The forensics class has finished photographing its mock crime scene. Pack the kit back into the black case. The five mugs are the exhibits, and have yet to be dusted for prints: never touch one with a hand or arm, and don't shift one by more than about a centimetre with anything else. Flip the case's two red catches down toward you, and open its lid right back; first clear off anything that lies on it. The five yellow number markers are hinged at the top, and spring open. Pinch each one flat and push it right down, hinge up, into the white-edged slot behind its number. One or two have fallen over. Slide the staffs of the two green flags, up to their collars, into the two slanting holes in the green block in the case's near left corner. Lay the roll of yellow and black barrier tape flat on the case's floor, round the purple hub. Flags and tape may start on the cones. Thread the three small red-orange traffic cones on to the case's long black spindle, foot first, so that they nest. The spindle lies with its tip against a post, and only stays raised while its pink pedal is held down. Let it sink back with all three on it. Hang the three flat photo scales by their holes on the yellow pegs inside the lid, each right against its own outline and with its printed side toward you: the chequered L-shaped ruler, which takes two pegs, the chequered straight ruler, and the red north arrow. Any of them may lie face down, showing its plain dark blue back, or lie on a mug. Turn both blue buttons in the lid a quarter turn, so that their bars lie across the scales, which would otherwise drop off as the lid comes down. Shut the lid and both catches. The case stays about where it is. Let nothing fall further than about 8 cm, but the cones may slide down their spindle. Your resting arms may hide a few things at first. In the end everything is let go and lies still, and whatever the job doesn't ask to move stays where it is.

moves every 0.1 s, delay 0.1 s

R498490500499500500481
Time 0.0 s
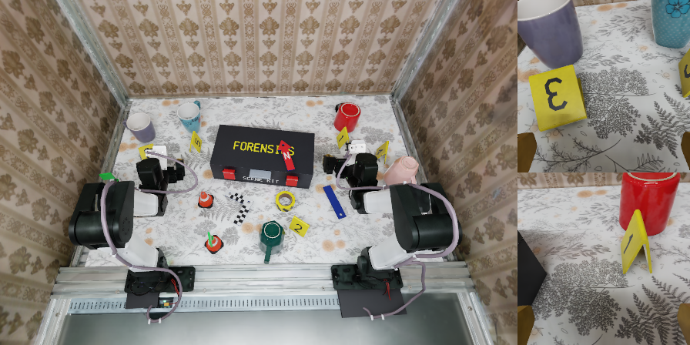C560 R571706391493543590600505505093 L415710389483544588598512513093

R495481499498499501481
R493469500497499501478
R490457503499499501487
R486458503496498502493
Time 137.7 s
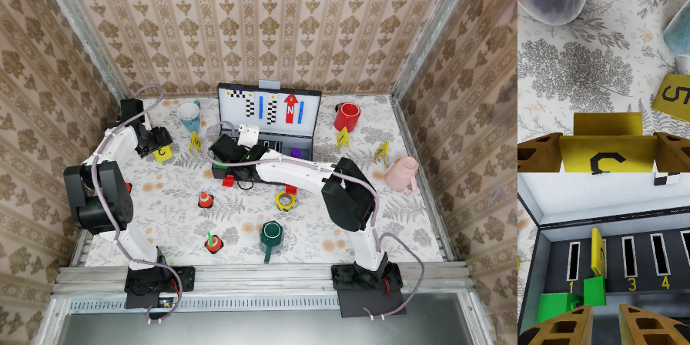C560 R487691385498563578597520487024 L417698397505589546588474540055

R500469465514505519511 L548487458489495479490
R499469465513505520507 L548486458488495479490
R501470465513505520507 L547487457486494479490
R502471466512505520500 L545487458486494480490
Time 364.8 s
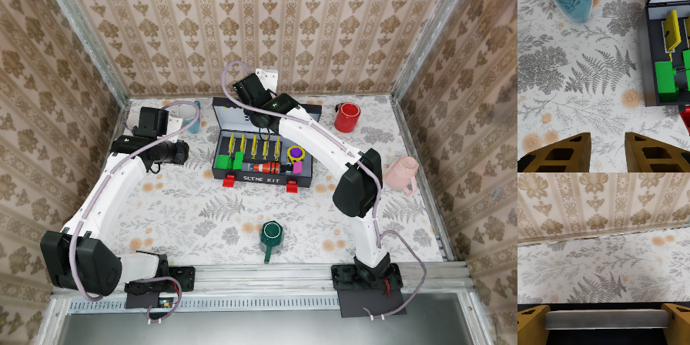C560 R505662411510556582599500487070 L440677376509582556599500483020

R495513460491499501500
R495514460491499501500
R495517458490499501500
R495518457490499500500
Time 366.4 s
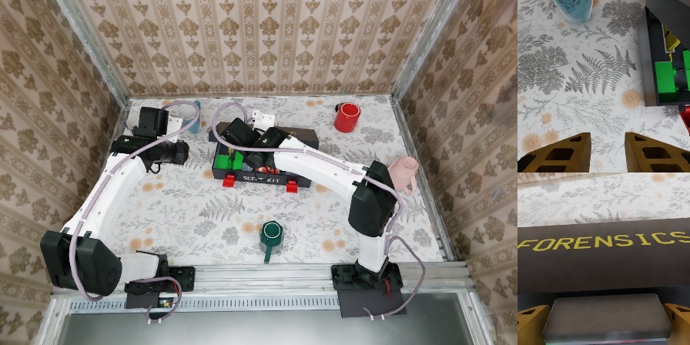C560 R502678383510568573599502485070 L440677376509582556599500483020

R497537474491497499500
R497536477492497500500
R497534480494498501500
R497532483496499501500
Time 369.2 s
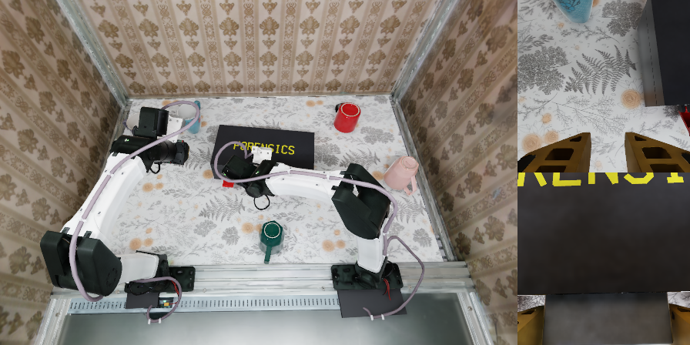C560 R501705371508577563599501487070 L440677376509582556599500483020

R500499498
R500499498
R500499498
R500499498
R500499498
R500499498499499500518
R500499498499499500518
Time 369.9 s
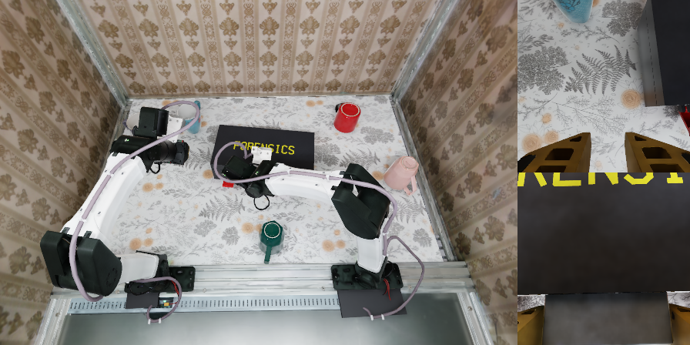C560 R500705371508577563599500488077 L440677376509582556599500483020

R502499500499500500510
R508499506499503500500
R508499506500503501500
R507499505500503501500
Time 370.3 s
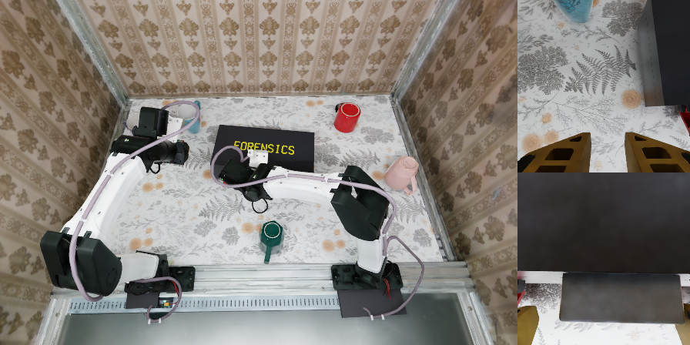C560 R498705369506577563600500491087 L440677376509582556599500483020

R506499504
R504499502
R501491493
R500482486
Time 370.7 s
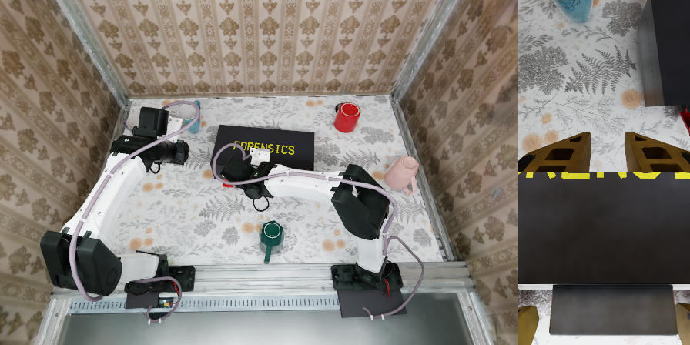C560 R500705370507577563599500489087 L440677376509582556599500483020

R503476479498501501500
R505469474497502502500
R508469474495502503500 L506506495
R512473477494503504500 L512513489500499501500
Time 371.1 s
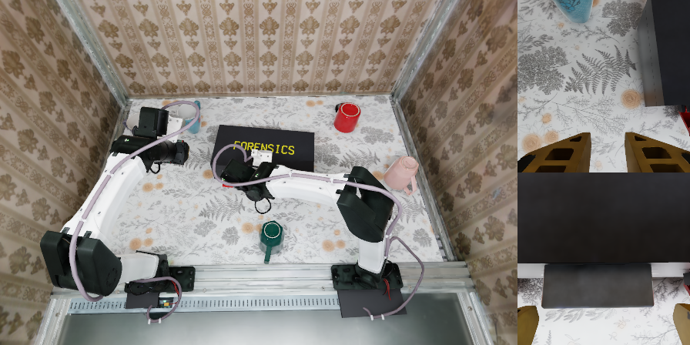C560 R502701365508579560599499488087 L440677376509582556599500483020

R515481479492504503500 L519522482501498501493
R517487480492504503500 L524529477503497502493
R516491482492504502500 L519522481505496501500
R520496480490504502479 L518517485509494500495
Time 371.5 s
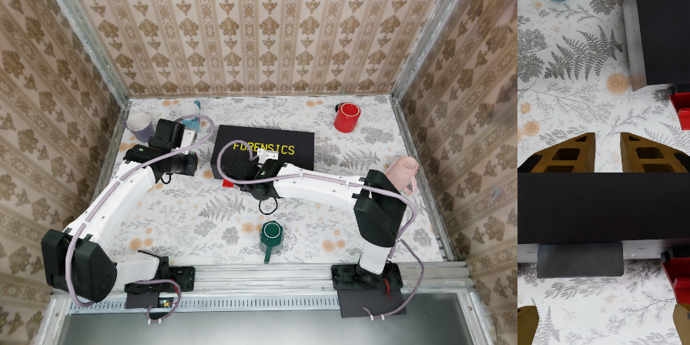C560 R505697360507583555599501485087 L448686367509585552598502480014

R526502476488505502479 L518517487511493499495
R531507474486506501488 L521520485511493499500
R531511474486506501477 L521521485511493498500
R527514476487505501477 L520520487513492497500
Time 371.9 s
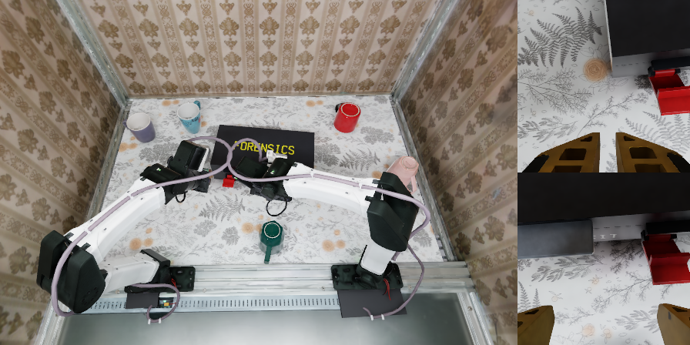C560 R511698355507589545598502481055 L457695361508583555598504480008

R524516477488505501488 L519519487513492497500
R522516479489505501475 L518516489514492495493
R519513481491505502476 L516512492514492494493
R516510483492504502488 L512511495513492494500
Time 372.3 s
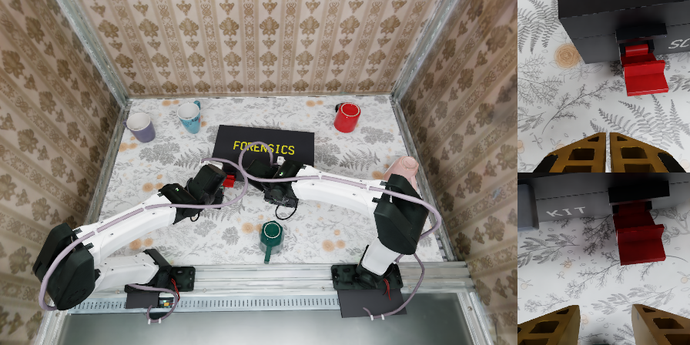C560 R518704350509593535597500477020 L465703354509579561598505480000

R512507487494503502500 L508507498511492495500
R508504490496503502479 L505507499510493496500
R507503492497503502480 L503508499508494497500
R505502493498502502494 L502511498506495498500
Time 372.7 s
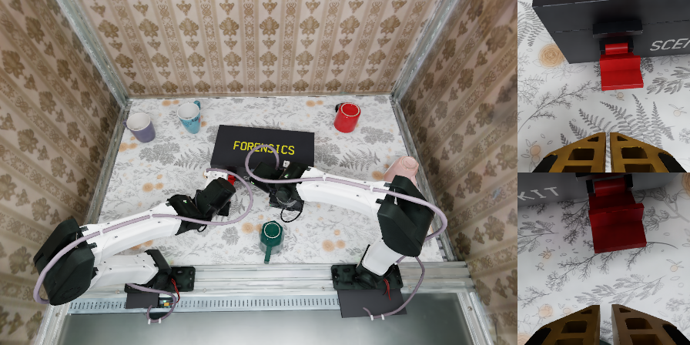C560 R521706347509595530597499475000 L469704352511574567598502483000

R505502494498502502500 L501510498505495498500
R504501495498502502500 L500509498505496498500
R503501496499502502500 L498508498505496499500
R502500497 L498508498505496500500
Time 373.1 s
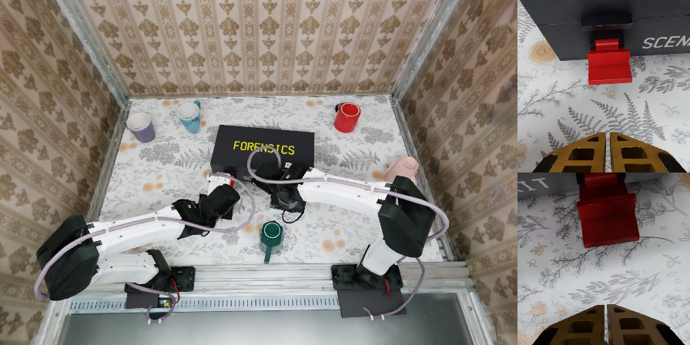C560 R522707346509596528597499475000 L471706351512572568599500484000

R502499497 L499509498505497500500
R501498498 L498509498504497500500
R501498498 L495508499504497500500
R501498498 L494505500503496500500
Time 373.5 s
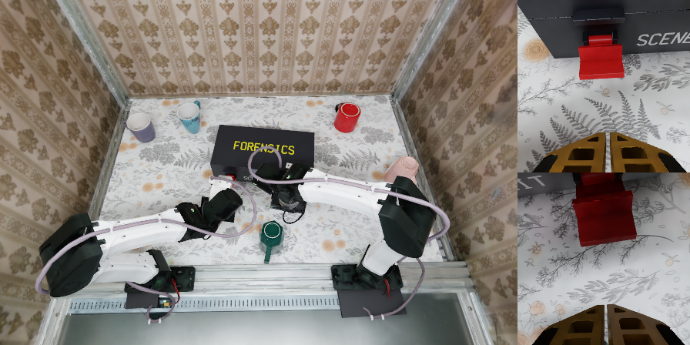C560 R522707346508596528597499474000 L472707350512571570599499484000

L494505500503497501500
L494505500503497501500
L494505500503497501500
L494505500502498501500
